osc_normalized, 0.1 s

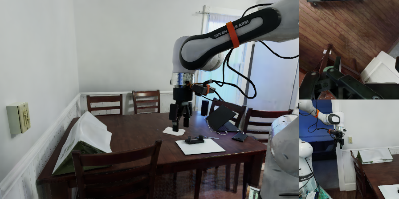R 332 -13 343, -8 11 -99, 5 99 11, 87. Camera 90 568 598, 55 -81 -22, -82 -57 2

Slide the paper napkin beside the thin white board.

[0.058, -0.147, -0.032, -0.047, -0.026, 0.005, -0.99]
